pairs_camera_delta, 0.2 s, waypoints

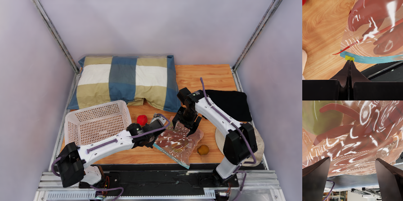R 161 157 909, -8 59 80, 85 46 -26, 73. L -11 206 886, 21 13 97, 84 47 -25, 0. Camera 985, -1 -50 -87

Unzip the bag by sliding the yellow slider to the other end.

R: position x=+9 y=+17 z=+23 rotation rx=-1.2 ry=+3.2 rz=-3.3 grip=+1 | L: position x=-2 y=+4 z=+2 rotation rx=+0.0 ry=+0.3 rz=-1.4
